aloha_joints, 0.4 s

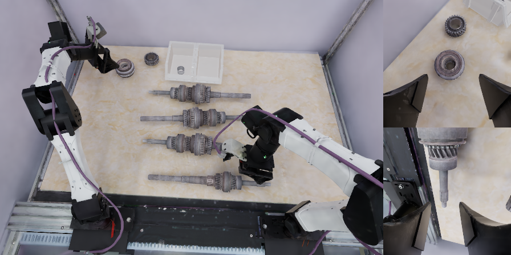R joints 32 82 58 -72 -16 -53, 147 -188 96, -25 19 -95, 96 -6 -26, 50. L joints 17 138 126 -38 53 47, 590 369 131, 60 -65 -47, -75 -66 -4, 90. Camera -81 16 840, 46 2 -89, 4 -100 0
[0.305, 2.417, 2.202, -0.660, 0.928, 0.825, 0.99, 0.562, 1.432, 1.010, -1.252, -0.278, -0.929, 0.55]

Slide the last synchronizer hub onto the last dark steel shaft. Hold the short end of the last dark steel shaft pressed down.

[0.312, 2.439, 2.053, -0.384, 0.879, 0.711, 1.00, 0.568, 1.420, 0.941, -1.234, -0.187, -0.885, 0.55]
